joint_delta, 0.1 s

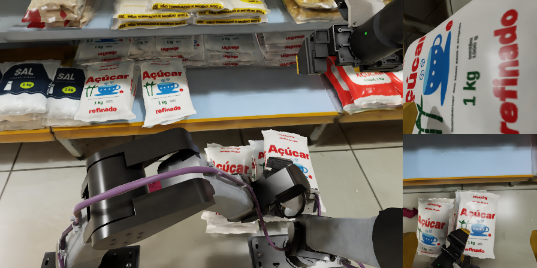R joints -12 76 97 -83 -6 -10, 271 -272 309, 46 1 -89, -1 -100 -1, 93. L joints -76 122 62 15 -15 43, 167 -242 -2, 43 -59 -68, -77 17 -62, 90. Camera -49 -7 603, 54 -4 -84, -7 -100 1

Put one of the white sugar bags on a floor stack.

L500473520373560426501
